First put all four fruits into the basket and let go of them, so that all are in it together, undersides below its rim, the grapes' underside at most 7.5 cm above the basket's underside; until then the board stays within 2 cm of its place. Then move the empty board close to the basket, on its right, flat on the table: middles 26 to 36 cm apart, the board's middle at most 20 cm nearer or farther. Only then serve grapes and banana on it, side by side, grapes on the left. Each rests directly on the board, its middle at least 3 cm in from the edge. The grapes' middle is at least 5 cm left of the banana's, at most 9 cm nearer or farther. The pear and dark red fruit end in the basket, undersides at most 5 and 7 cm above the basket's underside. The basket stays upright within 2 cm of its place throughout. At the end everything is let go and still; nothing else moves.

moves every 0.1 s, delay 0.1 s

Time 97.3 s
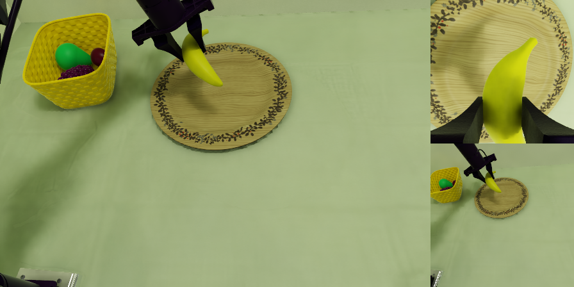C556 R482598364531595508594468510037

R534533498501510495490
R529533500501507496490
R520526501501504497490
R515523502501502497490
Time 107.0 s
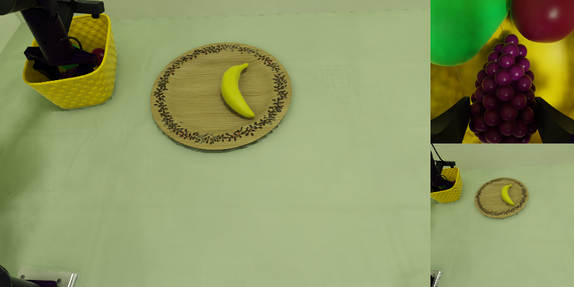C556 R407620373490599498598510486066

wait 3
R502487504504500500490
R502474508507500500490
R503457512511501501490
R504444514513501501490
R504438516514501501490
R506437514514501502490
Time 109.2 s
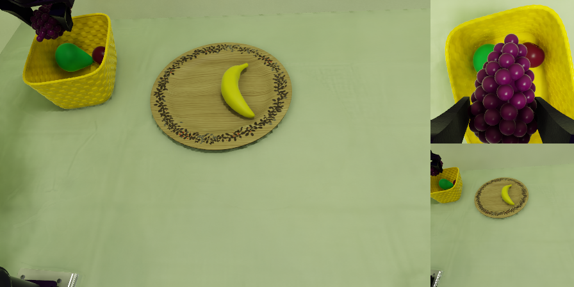C556 R409588383489596526598515488066

hold
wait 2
R513499496500499499490
R526500492499498498490
R536500488499497496490
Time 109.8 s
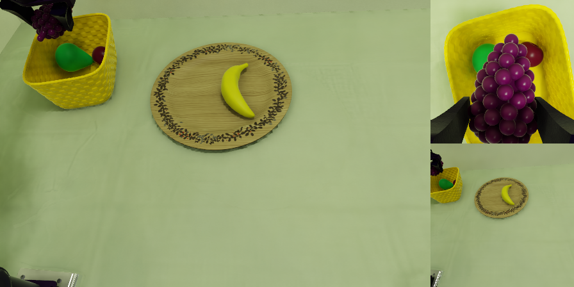C556 R412587382489596526598515488066

R539503486498497496490
R539504485497496495490
R539505485497496495490
R540506484497496495490
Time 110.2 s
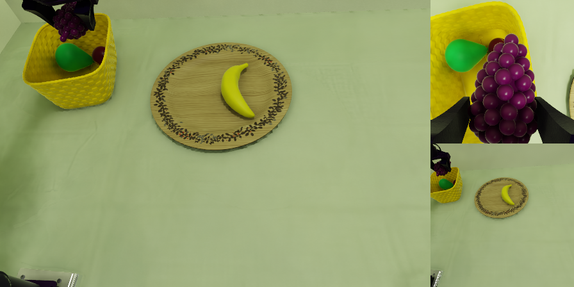C556 R424587379491596525599512490066

R540506484497496495490
R541507484497496494490
R541508484497496494490
R540510484497496494490
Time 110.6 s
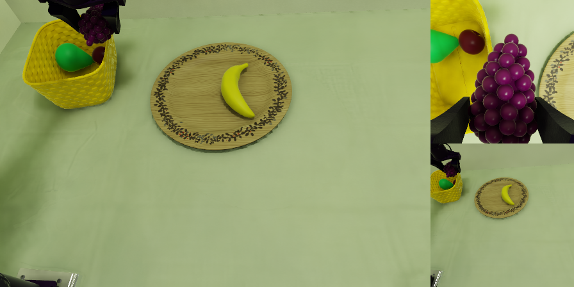C556 R438588374495597523599507492066

R540511485497496495490
R540512485496496495490
R539515486496496495490
R538519486495495495490
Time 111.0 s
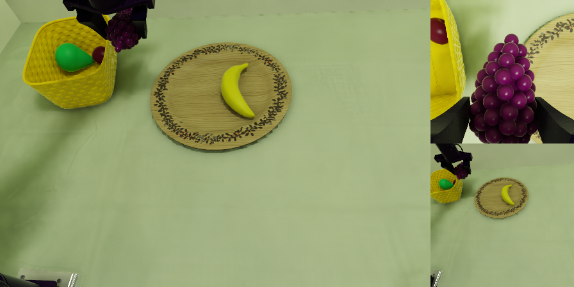C556 R450589370498598522600503495066

R538523486494495496490
R537527486493496497490
R537528487493496497490
R534530489494496497490
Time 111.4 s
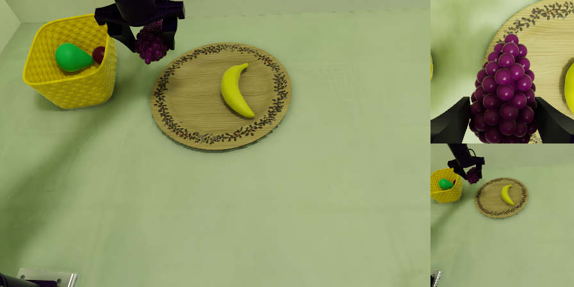C556 R464596365501599516600499499066

R531532490494496497490
R525537493494497498490
R520538496494497499490
R513530499496498499490
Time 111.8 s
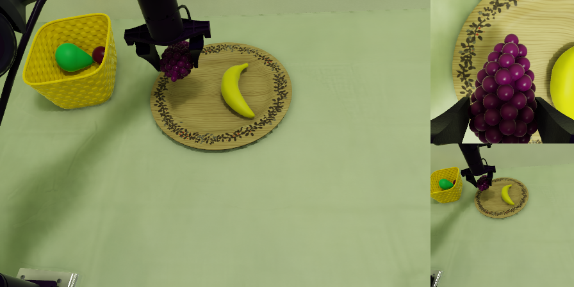C556 R472606362501600510600499501066

R508526500496498500490
R506524501497498500490
R505523501497498500490
R505522500
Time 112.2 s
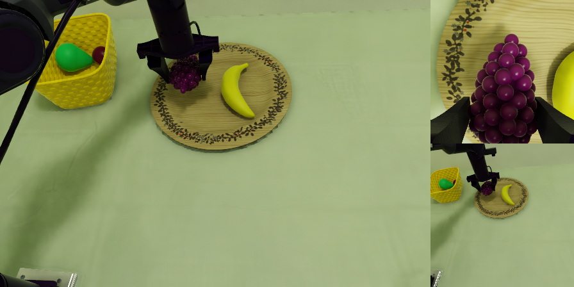C556 R473612362500600506600500502066

R504518500
R504515500498499499490
R503515500
R502516499
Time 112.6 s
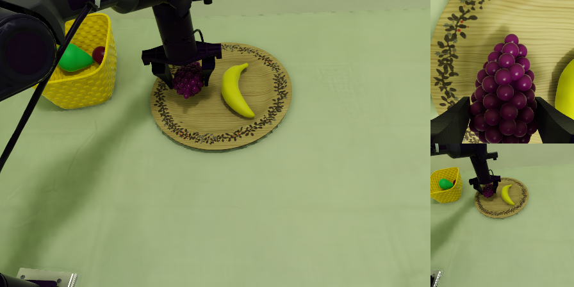C556 R474617362499600505600501502066

R502515500
R502514500498499500490
R501512499498499500520
R501509499498499500520
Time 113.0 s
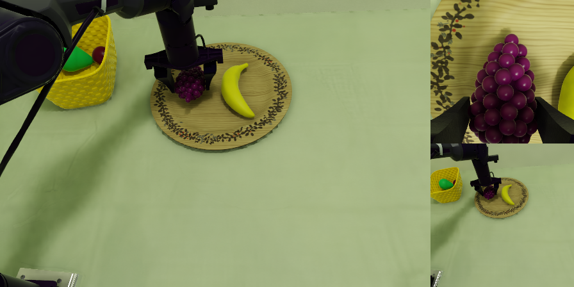C556 R474619362499600504600501502067

R501506499499499499516
R501506499
R501506498
R501506498
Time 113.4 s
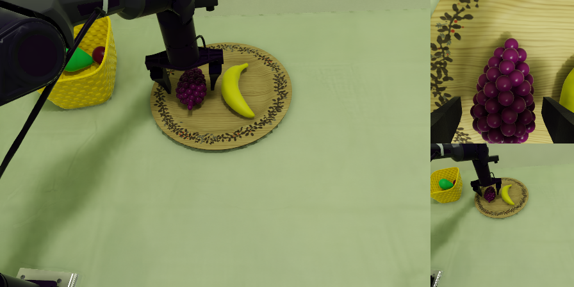C556 R474619363499600504600501502084

R500506498
R500506498
R499505499
R499503499
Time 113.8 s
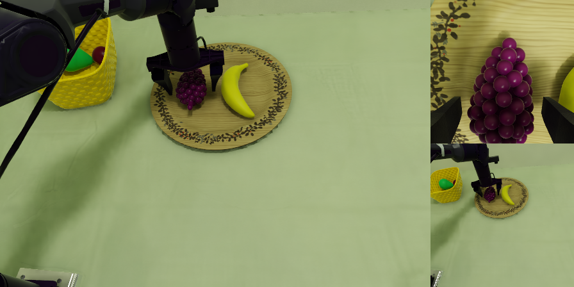C556 R474620362500600504600500503084

hold
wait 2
R499488500501500500500
R500476500503500499500
R499459498505500498500
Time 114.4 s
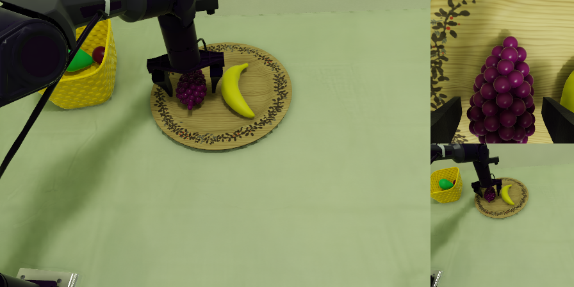C556 R474619362500600504600500503084

R499447496506500497500
R496443490506501497518
R493444484505501497518
R492453481504501498509
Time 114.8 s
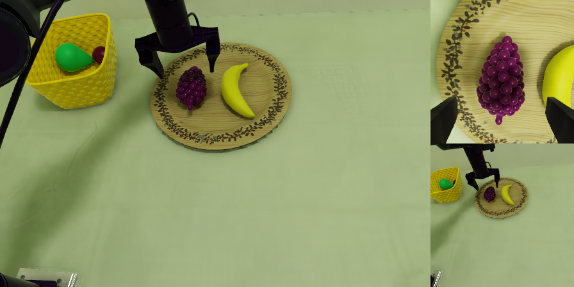C556 R473602361505599512600495503101

R491461480503501499500
R493472482
R495479485501501500500
R497487490
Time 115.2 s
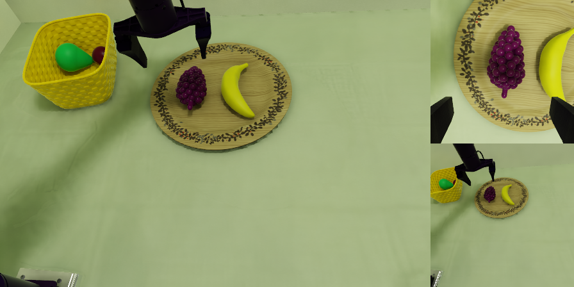C556 R471593356506599514600493503101

R499492494
R500495496
R500496496
R500496496
R500496497
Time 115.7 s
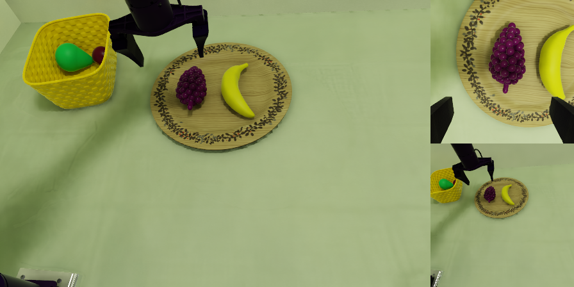C556 R470591355506599514600493503101

R500496498
R500497499
R500498500
hold
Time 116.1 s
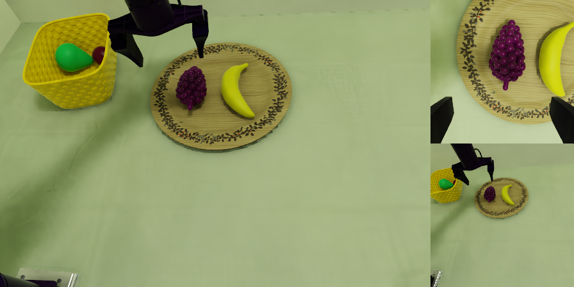C556 R470590354506599514600494503101

hold
hold
hold
hold
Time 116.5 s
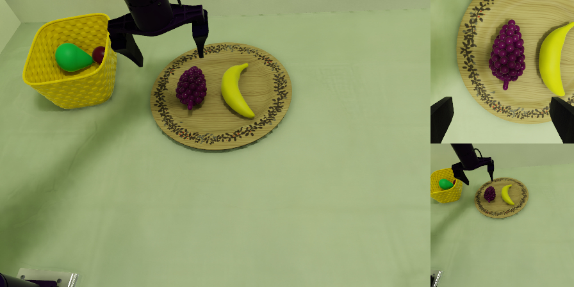C556 R470590354506599514600494503101

hold
hold
hold
hold
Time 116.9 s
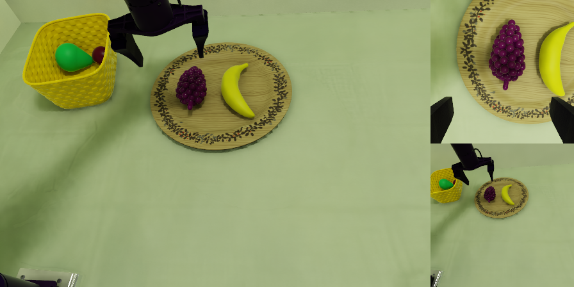C556 R470590354506599514600494503101

hold
hold
hold
hold
